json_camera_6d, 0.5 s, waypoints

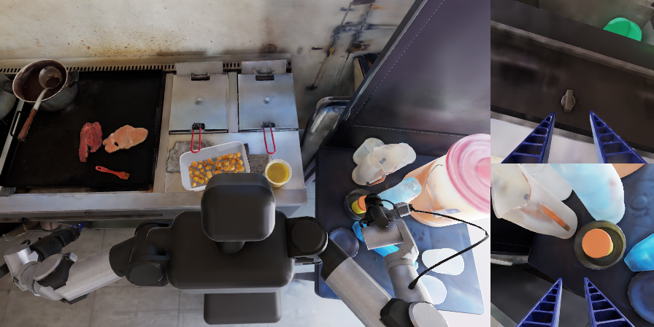R 498 157 1024, 35 -21 91, 27 96 11, 29. L -730 272 1127, 6 -20 98, -95 29 11, 45. Camera 1279, 0 -35 -94
{"right": {"position": [0.498, 0.157, 1.024], "rotation": [0.895, -0.207, -0.395, 0.271, 0.956, 0.113], "gripper": 0.029}, "left": {"position": [-0.730, 0.272, 1.127], "rotation": [0.311, 0.934, 0.175, -0.949, 0.294, 0.115], "gripper": 0.045}}

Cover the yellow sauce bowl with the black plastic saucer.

{"right": {"position": [0.429, 0.341, 1.051], "rotation": [0.891, 0.285, -0.353, -0.093, 0.876, 0.473], "gripper": 0.030}, "left": {"position": [-0.730, 0.272, 1.127], "rotation": [0.311, 0.934, 0.176, -0.949, 0.295, 0.114], "gripper": 0.045}}
